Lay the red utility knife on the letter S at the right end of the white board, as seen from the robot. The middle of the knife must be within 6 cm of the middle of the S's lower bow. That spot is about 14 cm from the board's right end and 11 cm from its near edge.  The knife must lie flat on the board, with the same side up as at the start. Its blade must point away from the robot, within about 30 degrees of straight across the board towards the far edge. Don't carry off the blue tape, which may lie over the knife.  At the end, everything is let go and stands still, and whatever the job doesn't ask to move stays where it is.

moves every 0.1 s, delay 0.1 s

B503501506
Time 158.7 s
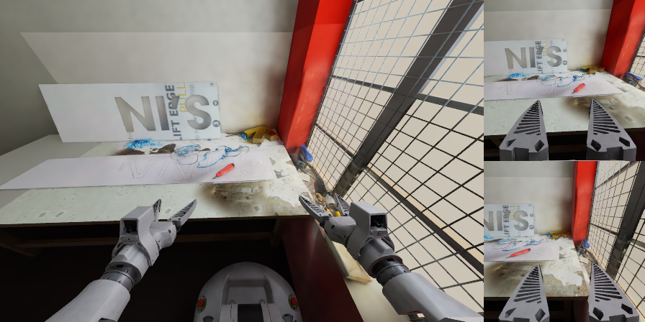C538 R570604331497533594600498504120e554559168 L440607328499535594600501500119e441556164 E500539

B507503512
B510505516
B512506519
B514507520
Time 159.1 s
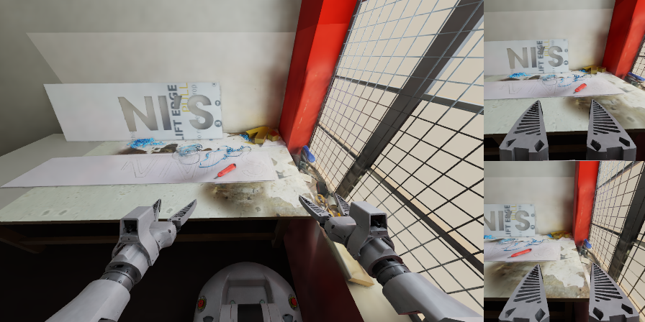C538 R569604332496533594600498505120e554559168 L439607328499535594600501501119e441556164 E500539

B514508520
B514508520
B515508520
B515508520
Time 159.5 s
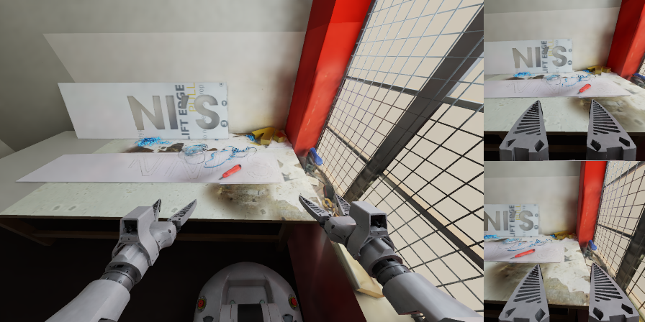C539 R567603328498533594600498503120e550558165 L438606326500535594600501499119e437555163 E500539

B515508520
B515508520
B514508520
B514508520
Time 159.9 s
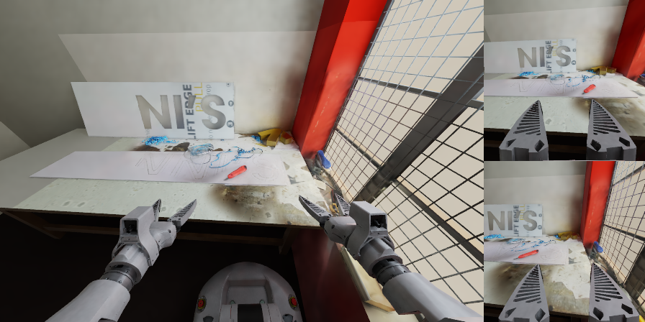C538 R571602334496533594600498505120e557557170 L442605330499535594600501501119e444554166 E500539

B514508520
B514508520
B515508520
B515508520
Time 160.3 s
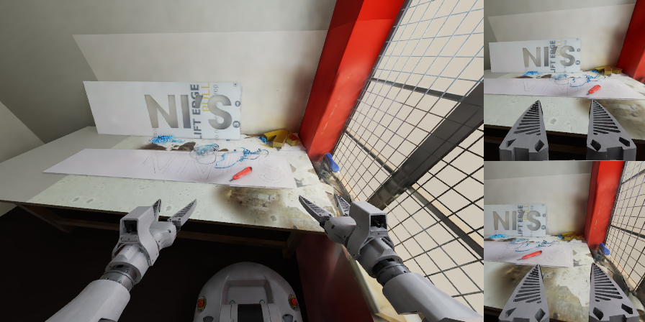C537 R570601333497533594600498504120e554557170 L441605330500535594600501500119e441553166 E500539

B515508520
B515508520
B514508519
B514508520
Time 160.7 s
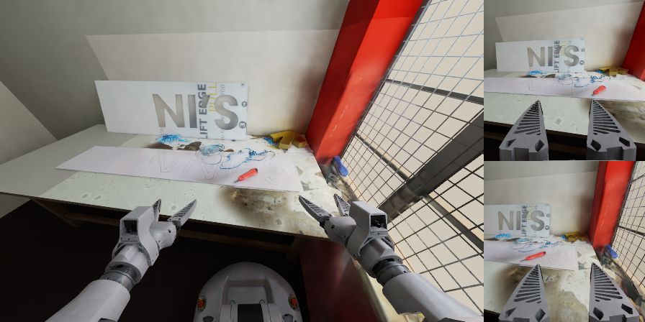C539 R568603327496533594600498505120e554558164 L439607323499535594600501501119e441555159 E500539

B514508520
B515508520
B515507520
B515507520
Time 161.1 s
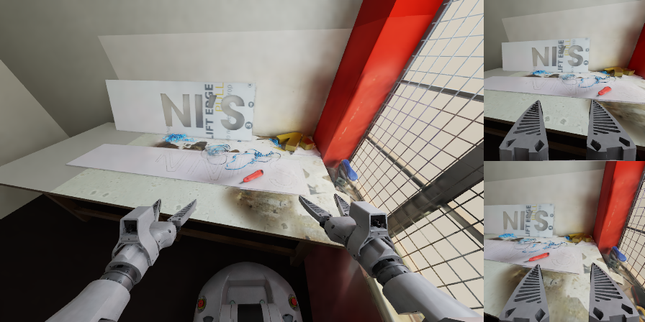C538 R568603329498533594600498502120e550558166 L439606328501535594600501498119e437555164 E500539

B515507520
B515508520
B515508520
B515508520
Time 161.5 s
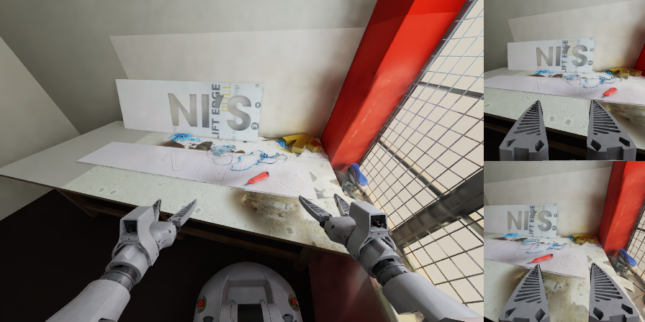C538 R570604328496533594600498504120e556559165 L441607325499535594600501501119e443555161 E500539

B515508520
B514508520
B514508520
B514508520
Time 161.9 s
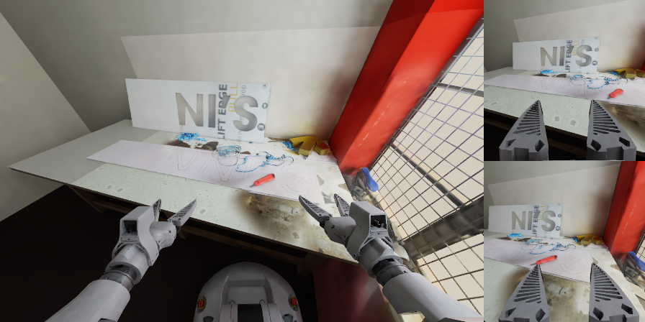C539 R569604331496533594600498504120e554559167 L440607327499535594600501500119e441555163 E500539

B515507520
B515507520
B515507520
B515507520
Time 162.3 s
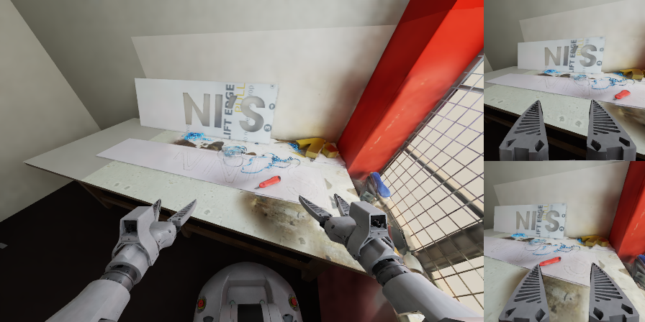C539 R567608330497533594600498504120e551563167 L438611328500535594600501500119e438559164 E500539

B515508520
B515508520
B515508520
B515508520
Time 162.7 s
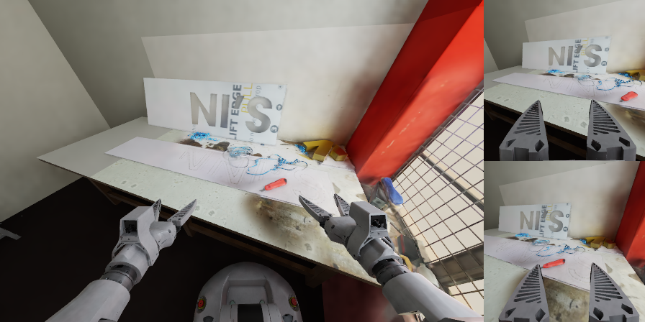C538 R571605333497533594600498504120e556560170 L441608330499535594600501500119e443557166 E500539

B515507520
B515507520
B515507520
B515507519
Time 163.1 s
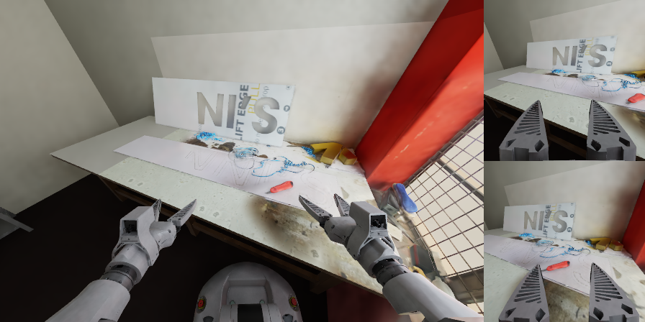C538 R570605329496533594600498505120e556560166 L441608325499535594600501501119e443556161 E500539

B515508519
B515508520
B515508520
B515507520
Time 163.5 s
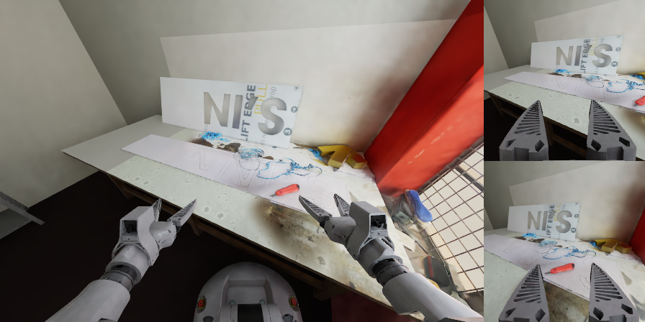C539 R571603329496533594600498505120e557559165 L442607325499535594600501501119e444555161 E500539

B515507520
B515507520
B514507520
B515507520
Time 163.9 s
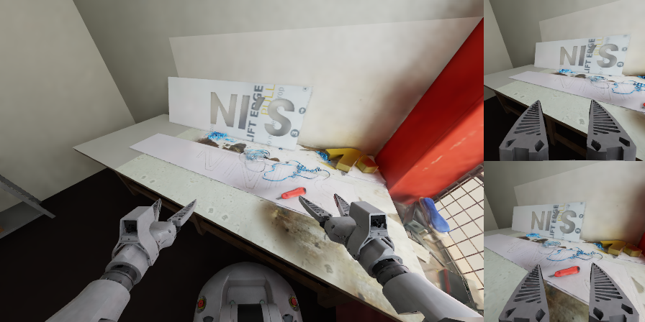C538 R569603330495533594600498505120e556558166 L440607325498535594600501502119e443555161 E500539

B515507520
B515507520
B515508520
B515508520
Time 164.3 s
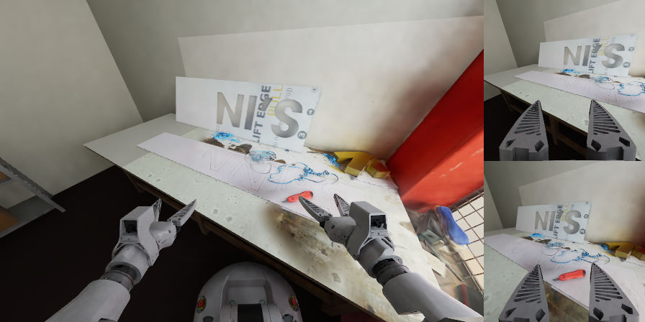C538 R567602332496533594600498505120e552557169 L437605328499535594600501501119e439553165 E500539

B515508520
B515507520
B515507520
B515507520
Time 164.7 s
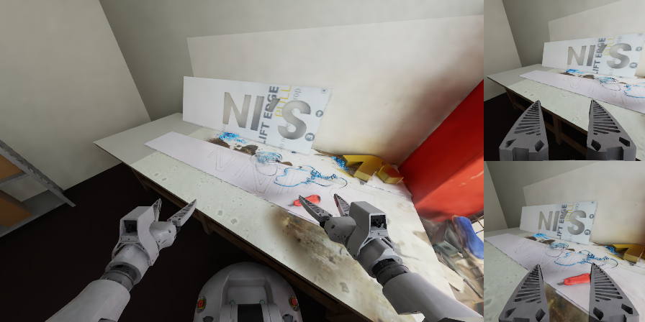C537 R569603329498533594600498503120e552558166 L440607328501535594600501499119e439555164 E500539

B515507520
B515507520
B511505514
B508504508
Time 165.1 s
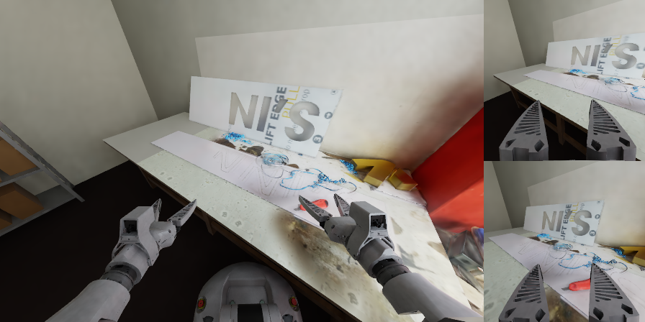C539 R570605329496533594600498505120e555560166 L440609325499535594600501501119e442557162 E500539

B505502504
hold
hold
hold
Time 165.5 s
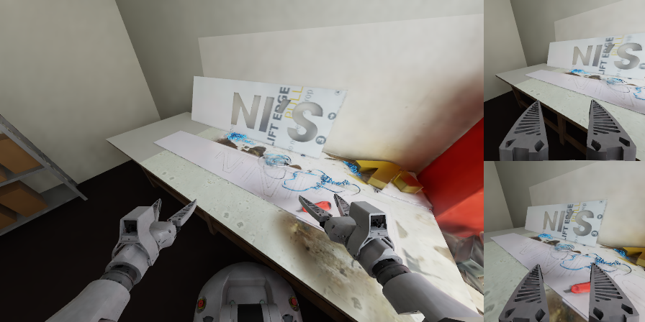C539 R570605329497533594600498504120e556561166 L441609325499535594600501500119e442557162 E500539

hold
R503503503498496498500
R506506506497492496500
R507509511496488494492
R509512513495485493492
R510513514494484493493
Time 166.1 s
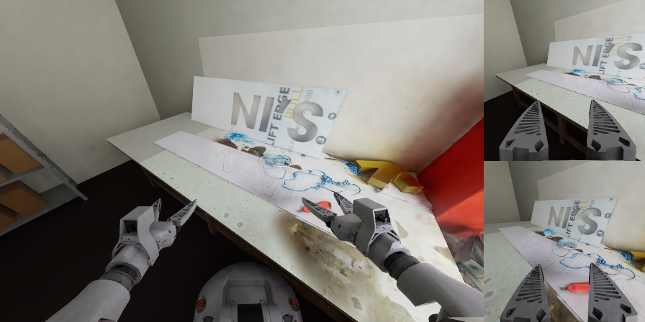C539 R574608331488539591598491517113e564569170 L441609325499535594600501500119e442557162 E500539

R509512515494484492500
R509512514494484492493
R509512514494484492495
R509512513494484492494
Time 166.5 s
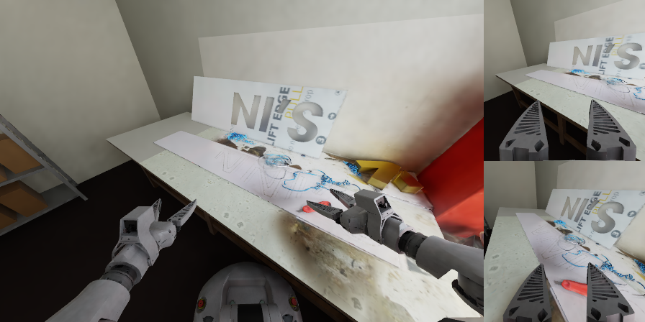C539 R578614335473549583590483539103e584580182 L441609325499535594600501500119e442557162 E500539

R509512512494484492500
R509512511494484492493
R509512511494484492495
R509510512494484491493
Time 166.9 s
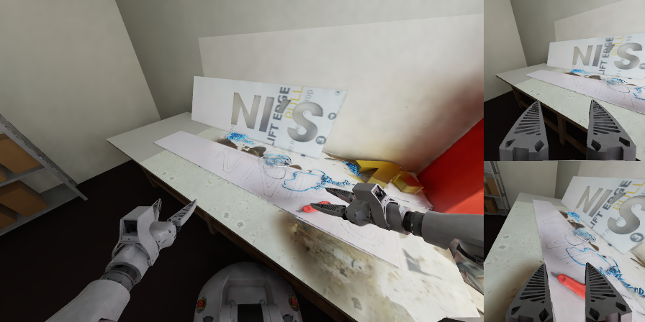C539 R582620339462560571577478560094e604581195 L441609325499535594600501500119e442557162 E500539

R510510512494484491500
R511510512495484491494
R511511511495484490500
R510511510494484490493
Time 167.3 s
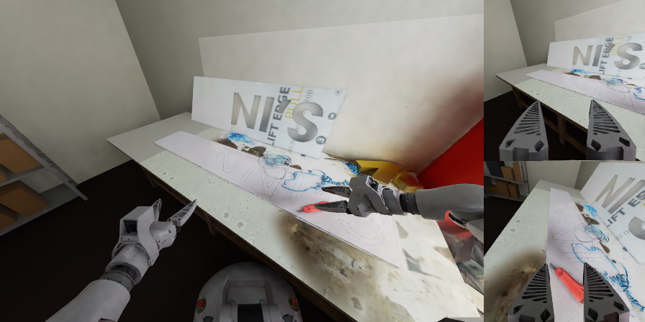C539 R585626342455570555559477577084e618576210 L441609325499535594600501500119e442557162 E500539

R510510510494484491495
R511510511495484491494
R511509511495484490500e522471542
R510508511495484490495e519468543
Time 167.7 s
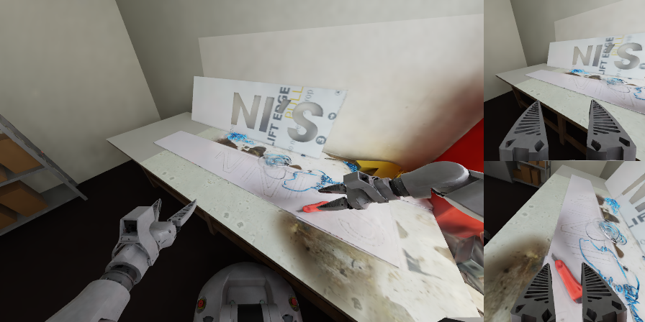C539 R588632344453580538537479590075e628568226 L441609325499535594600501500119e442557162 E500539

R508509509494484491500
R508506510495485491500
R509504512496484491500
R509503513496484491500
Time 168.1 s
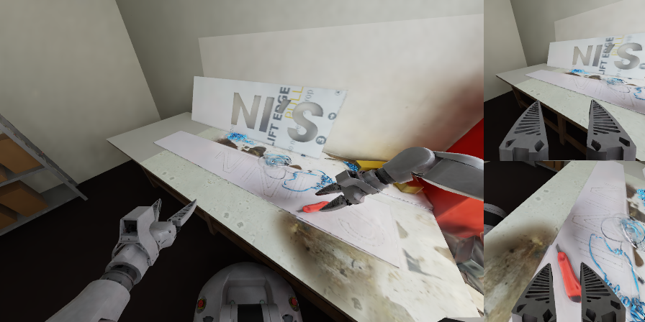C539 R590640344457588518514486598071e633557242 L441609325499535594600501500119e442557162 E500539

R512493523498484491500
R508487526501488493500e490525533
R501489526501488494500e487526536
R498491523500489495500
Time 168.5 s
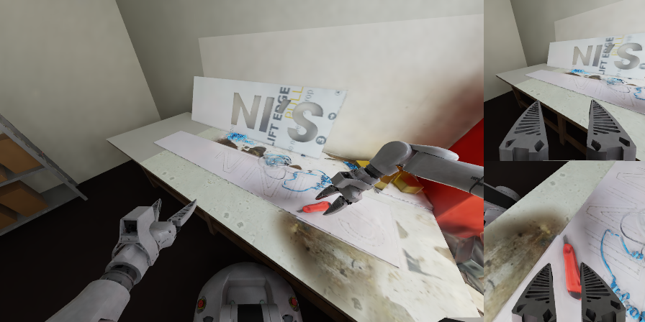C539 R593644344464593505495493600071e632558254 L441609325499535594600501500119e442557162 E500539

R500495516499491496500
R504488519502495497500
R506488518503496497500
R505499507500494497500
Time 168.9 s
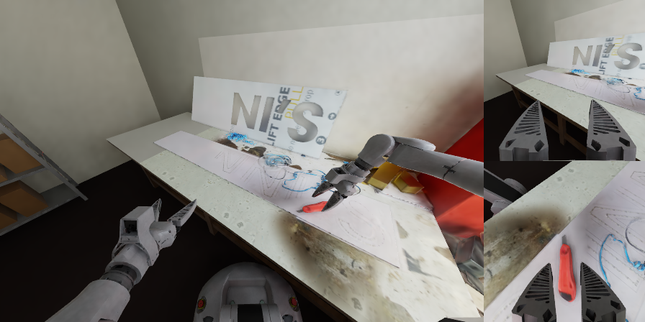C539 R592645347468595498484496599071e629559264 L441608325499535594600501500119e442557162 E500539

R504498510499493496500
R504495514500493496500
R503488520502495497500
R502491514502497498500
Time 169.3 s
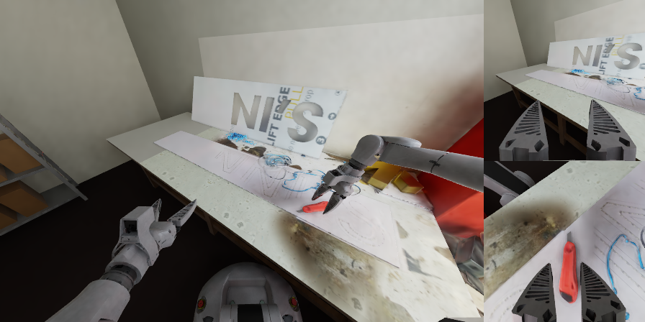C539 R593648346473596491475502597071e629555269 L441609325499535594600501500119e442557162 E500539

R501492511
R501497504
R501499502
R502499502
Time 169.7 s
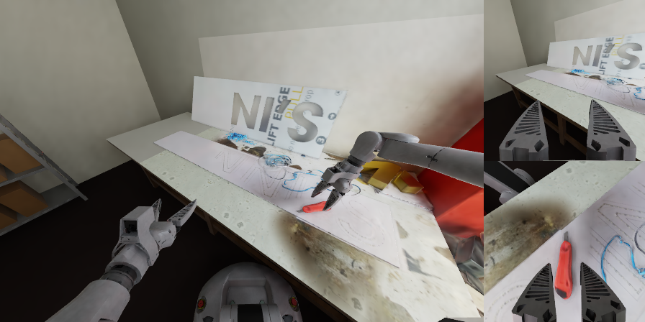C539 R593646349474596493473500596071e628554271 L441608325499535594600501500119e442557162 E500539

hold
hold
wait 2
R504507498500502500500
R508512497500503500500
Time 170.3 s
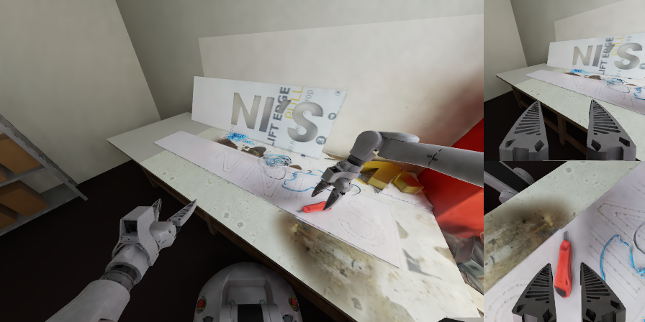C539 R594646349475596493473500596071e628554271 L441608325499535594600501500119e442557162 E500539

R509515496500503500500
R506510497
R503509498
R501510499
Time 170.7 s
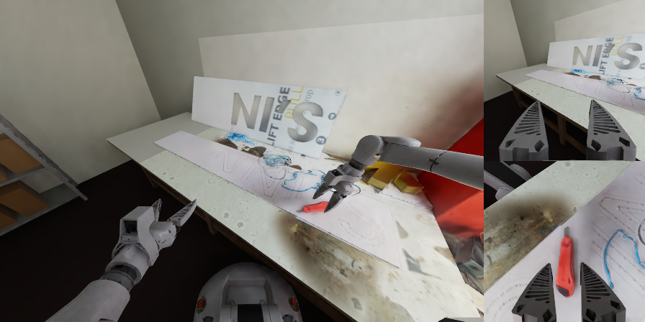C539 R597649349475597494475500597071e629554270 L441608325499535594600501500119e442557162 E500539

R499510499
R499509499e500497502
R500508499e501496502
R499499508502501501493
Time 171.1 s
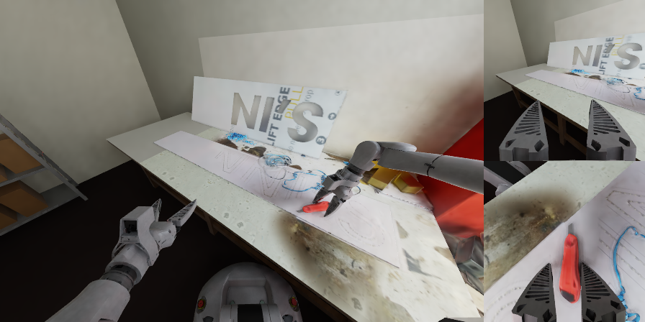C539 R597654346475597492475502597071e629555270 L441608325499535594600501500119e442557162 E500539

R498501505501501501493
R497503502
R497502502
R497501501
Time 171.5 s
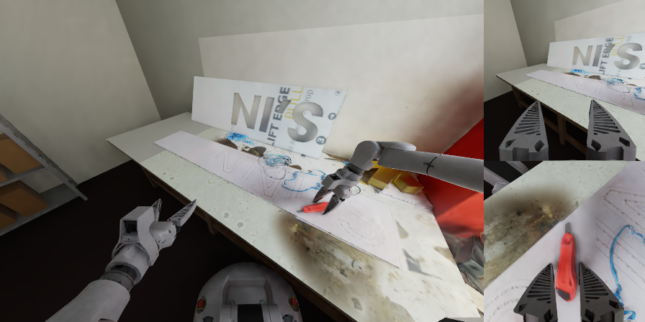C539 R597655348475597493476500597063e628555271 L441608325499535594600501500119e442557162 E500539

R498501501
R498501501
R498501501
R498500500
hold
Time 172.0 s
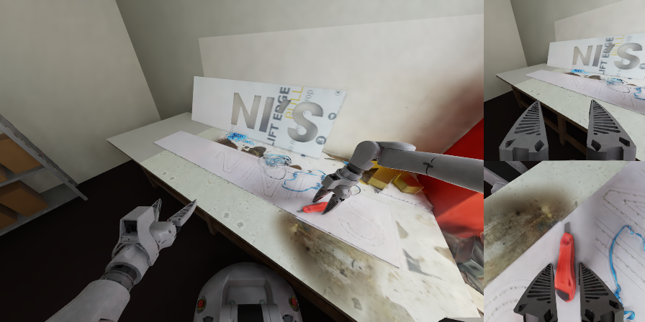C539 R597655348475597494476500597063e628555271 L441608325499535594600501500119e442557162 E500539

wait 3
R500500500500500500460
R500500500500500500460
R500500500500500500460
R500500500500500500460
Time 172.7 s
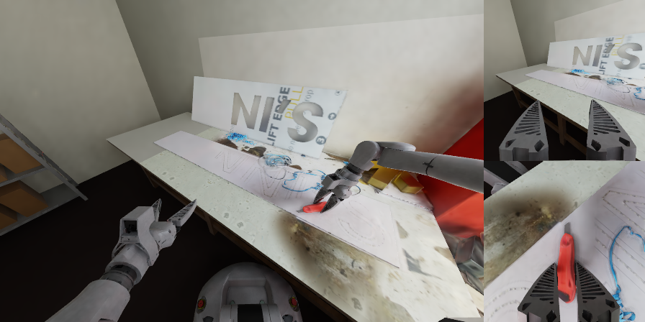C539 R597655348475597494476500597045e628555271 L441608325499535594600501500119e442557162 E500539

R500500500500500500460
R500494500
R500487500
R501476501
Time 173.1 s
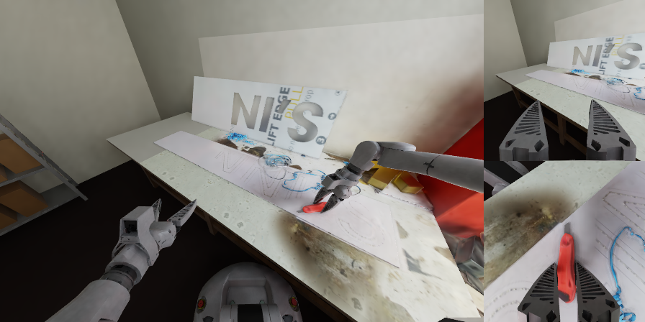C539 R596654348474596493476500597045e629554271 L441608325499535594600501500119e442557162 E500539

R501467503
R502477503
R502490503
R501497502
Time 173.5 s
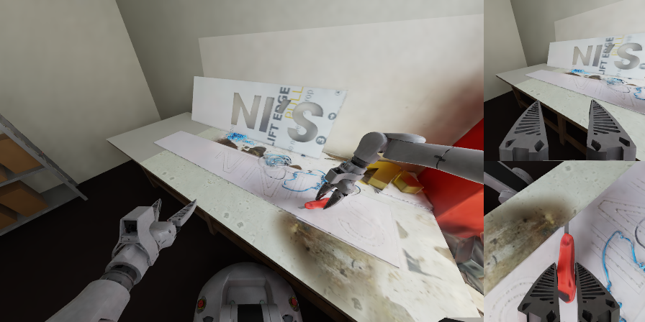C539 R596646348474596493476500597045e630551270 L441608325499535594600501500119e442557162 E500539

R501497502
R501497502
R501497502
R501498502
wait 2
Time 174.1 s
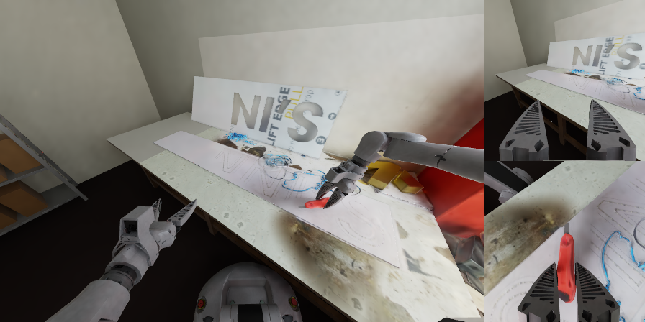C539 R597645348475597494476500597045e630551269 L441608325499535594600501500119e442557162 E500539

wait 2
R503500498500505500490
R507500496500510500490
R512501493500515500490
R514502490500518500490
R516502489500519499490
